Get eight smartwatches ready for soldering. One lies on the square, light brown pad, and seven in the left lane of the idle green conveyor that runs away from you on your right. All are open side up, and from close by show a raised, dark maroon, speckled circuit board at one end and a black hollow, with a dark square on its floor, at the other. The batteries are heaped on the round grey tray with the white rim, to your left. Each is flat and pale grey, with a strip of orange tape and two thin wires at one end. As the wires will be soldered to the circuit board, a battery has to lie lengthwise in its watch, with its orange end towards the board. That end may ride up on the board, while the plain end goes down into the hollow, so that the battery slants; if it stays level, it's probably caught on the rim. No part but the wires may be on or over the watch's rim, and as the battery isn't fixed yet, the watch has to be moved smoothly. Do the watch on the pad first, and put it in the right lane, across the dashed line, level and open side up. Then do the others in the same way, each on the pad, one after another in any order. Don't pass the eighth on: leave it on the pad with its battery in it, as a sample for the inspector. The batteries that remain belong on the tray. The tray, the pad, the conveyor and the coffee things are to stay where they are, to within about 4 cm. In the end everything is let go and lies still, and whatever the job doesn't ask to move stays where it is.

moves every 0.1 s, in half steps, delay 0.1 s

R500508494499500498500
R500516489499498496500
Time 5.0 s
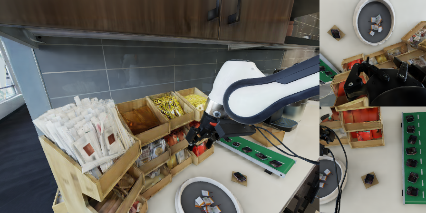C519 R530585358475596513409481464088e625487267

R497548465495496487500
R491578441492494480500
R489608418489492472500
R488626406486490469500
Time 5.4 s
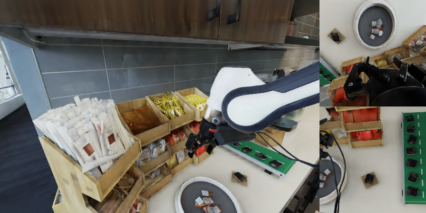C519 R530592353480597510408485463088e623487269

R489626408486490469500
R490620416486492469500
R491588441490494476500
R491558462493496483500
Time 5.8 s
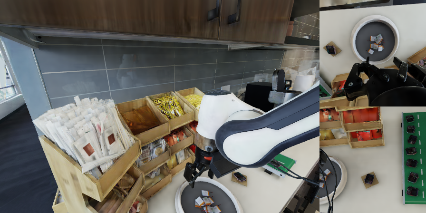C519 R529610339495600502409496458088e615486275

R492526486497498493500
R489506500
R489496504
R490492506
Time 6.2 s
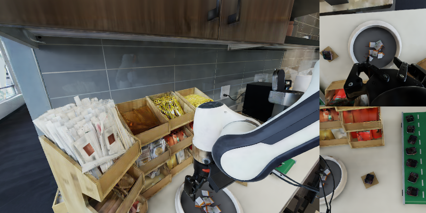C519 R529617335500600499410499457088e612486279

R491494506
R491494506
R493496503
R494498502
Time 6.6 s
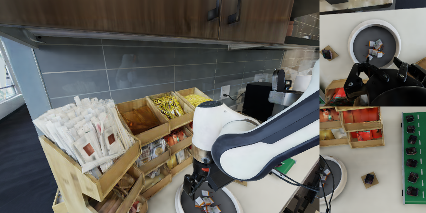C519 R528616335499600500410500457088e612486279

hold
hold
hold
hold
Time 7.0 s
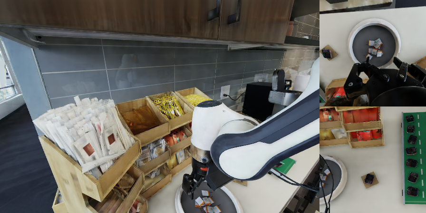C519 R528616336500600500410500457088e611486279

hold
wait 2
R502504499500500496460
R502508499501500493460
R499522498506498478460
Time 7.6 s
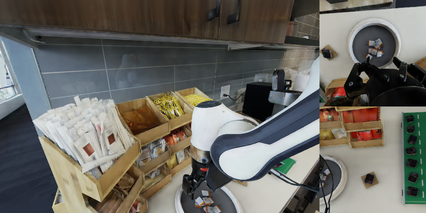C519 R528616336500600501410501457080e610487280

R499536498509498468460
R496542500510496461466
R494542502510498461476
R494532507506498472486
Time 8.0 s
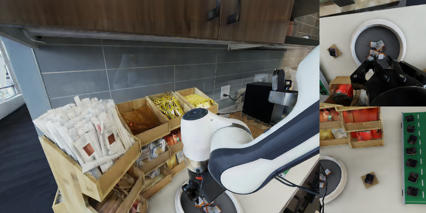C519 R529620335516598508412518456039e606487284

R494522507501500482500
R496512506498500490500
R500504504500500494500
hold
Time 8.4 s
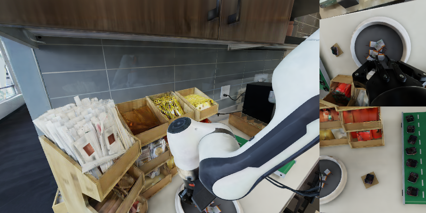C519 R527624335525596510414527456030e600489291

hold
R504500499
hold
hold
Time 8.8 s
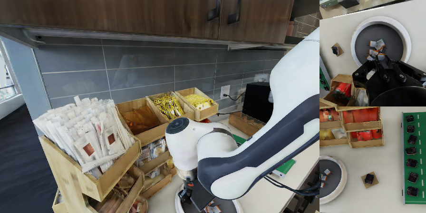C519 R527624335526596510415528456030e600490291

hold
R503500501
hold
R503504501
R504508500
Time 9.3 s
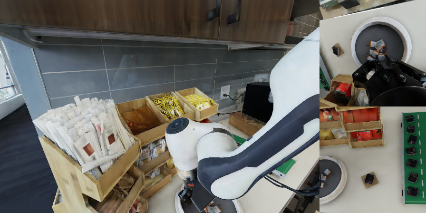C519 R528624335526596510415528456030e600490291

R504512500
R504512500
R502510499
R500508500
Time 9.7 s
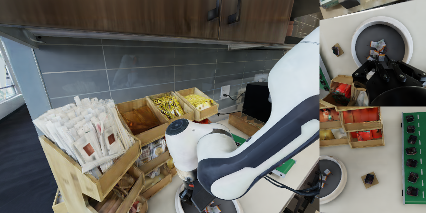C519 R528625336527596510415529456030e599490292

R500504500
hold
hold
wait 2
R496496500499500503469
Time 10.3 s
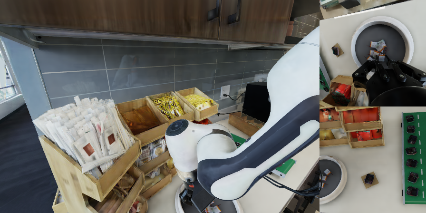C519 R529625336527596510415529456030e599490292

R496490500499500503469
R497490499501500502472
R497490499501500502479
R497478497499500503479
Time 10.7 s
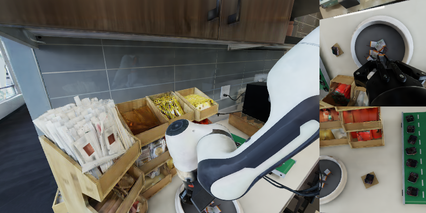C519 R528625336527596510415528456021e599490292

R497468497499500503479
R495448498496500510490
R496434495492500518490
R500442494486500534490
R504456494484498545490
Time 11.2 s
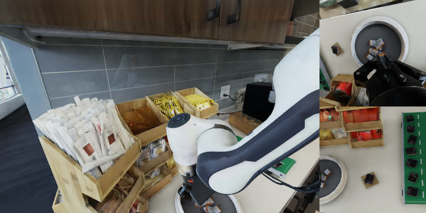C519 R526620336522597508413523456021e602489289

R513476495486498540490
R520486496490498530490
R519490493497498519490
R512492491498498512490
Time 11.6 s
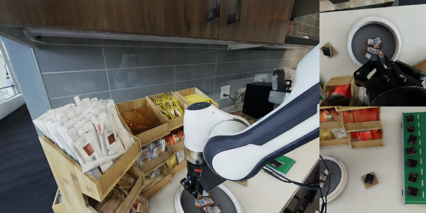C519 R526617336504600501410504456021e608487283

R509492490499498507490
R505492491498498505490
R505492491498496505490
R504492494
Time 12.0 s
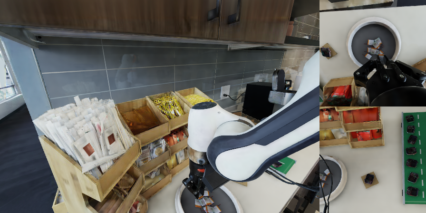C519 R526617336501600500411502455021e609487281

R504494494
R502496495
hold
hold
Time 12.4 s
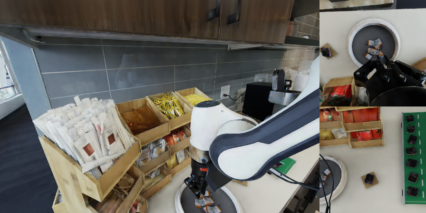C519 R527616335500600500411500454021e611486280

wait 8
R504502505
R510502509
R544502530500504500490
R577502547500506500490
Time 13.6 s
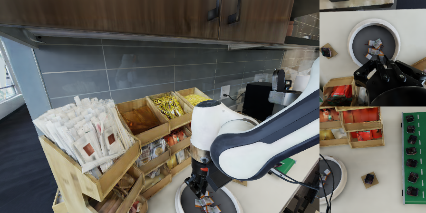C519 R528616336500600500411500454021e611486279

R615500568500510500490
R642496581502512499490
R657492586502512499490
R661490584503510501490
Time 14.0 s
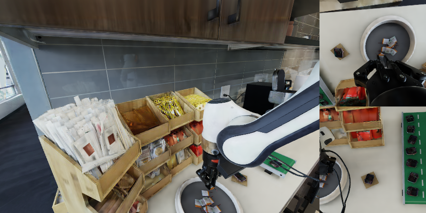C519 R543617346500600499409500459021e615486279

R660490583504510500490
R659492581504510499490
R646498575506508498490
R635504569505506496490
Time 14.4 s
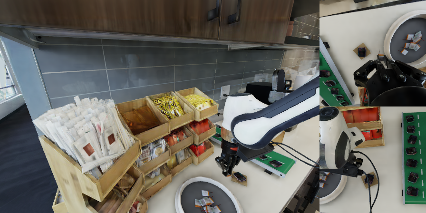C519 R566617359499600498406498465021e619486277

R597504549505504496490
R565502532
R535500516
R519500510
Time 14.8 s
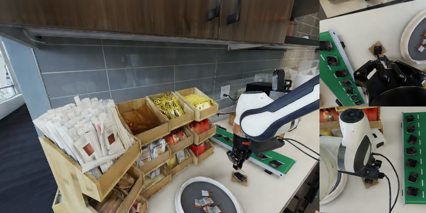C519 R580617367498600499405498468021e621486277

R513500506
R513500506
R513500506
R513500506
R512500504
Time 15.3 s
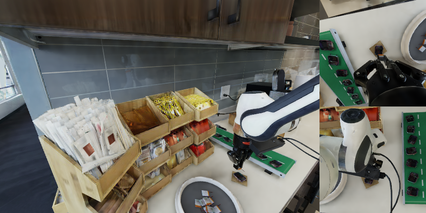C519 R581617367499600499406499467021e621486277

R508500503
R504500500
hold
hold
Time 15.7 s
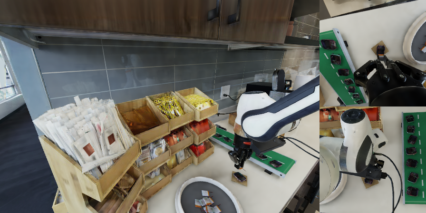C519 R582617368500600500406500466021e621486277

hold
hold
hold
hold
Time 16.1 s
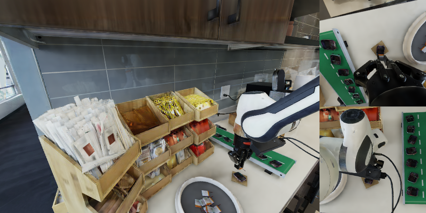C519 R582617368500600500406500467021e621486277

R503502490
R504504479500504500490
R505518474
R505528474
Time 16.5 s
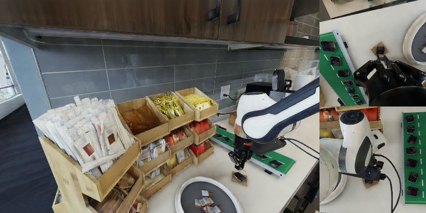C519 R582618366501600500405501468021e621486277

R503536481
R502540488
R499534498
R497528503
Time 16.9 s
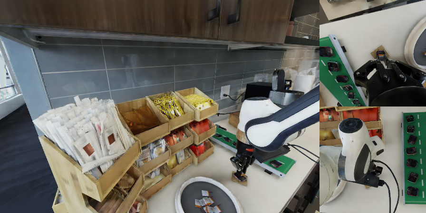C519 R583623363500600501405501469021e621486277

R496520506
R496514506
R496510506
R496508506
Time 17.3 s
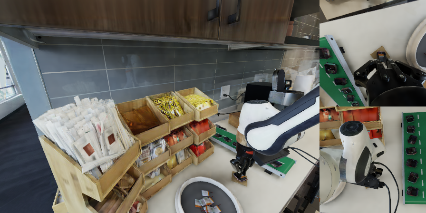C519 R583625363500600501405501469021e620486279

R496506506
R497506503
R496504506
R496500506
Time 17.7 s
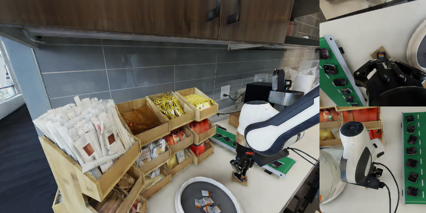C519 R583626363500600501405501469021e620486280

R496498506
hold
hold
hold
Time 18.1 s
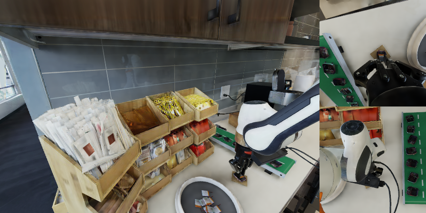C519 R583626364500600501405501469021e619486281

R500500496
R500500496
R500500496
R500500496
R500500496
R500500496
R500500496
R500500496498500501527
R500500496498500501527
R500500496498500501527
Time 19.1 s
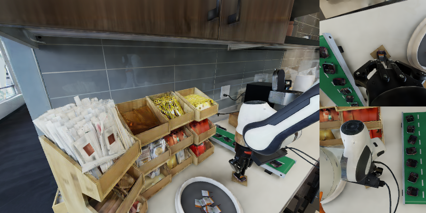C519 R583626364500600500405501469025e619486281

R501500497498500501518
R499506498500500500509
R497512499
R497518499
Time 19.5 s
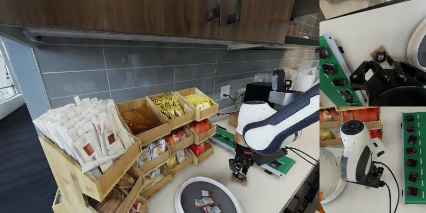C519 R583626364501600500405501469047e619486281

R497524499
R496520501
R495516504
R494510507
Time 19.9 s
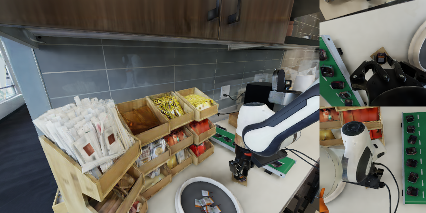C519 R583628363501600498405501469047e618486282

R494506507
R494504507
R494504507
R495504504
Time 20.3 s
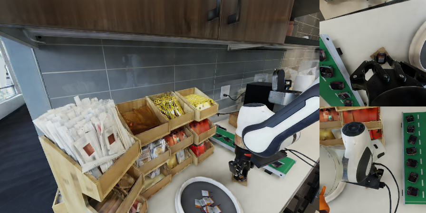C519 R583629364501600499405501469047e618486283

R496504501
R497504499
hold
hold
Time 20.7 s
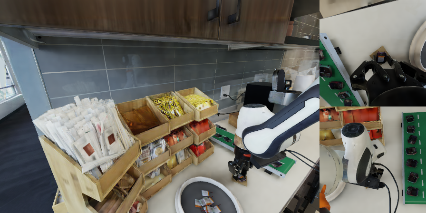C519 R582629364501600500405501469047e618486284

hold
hold
R500498500500500500460
R500498500500500500460
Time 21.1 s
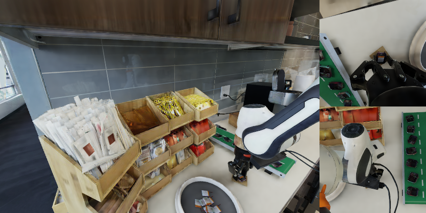C519 R582629364501600500405501469046e618486284

R500498500500500500460
R500498500500500500464
R500494500500500500464
R500488500500500500464
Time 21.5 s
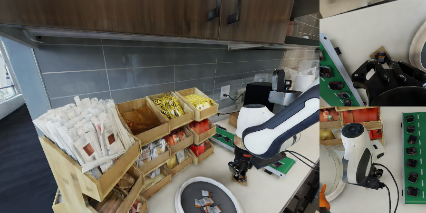C519 R582629364501600500405501469036e618486284

R502462499
R503434501
R521410504
R538394509498502501490
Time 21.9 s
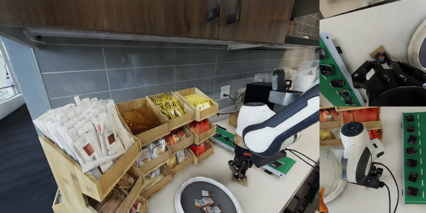C519 R582626364500600501405501469036e619486281

R584410522498506501490
R626432534498506501490
R664458544497508499490
R683478549497508497490
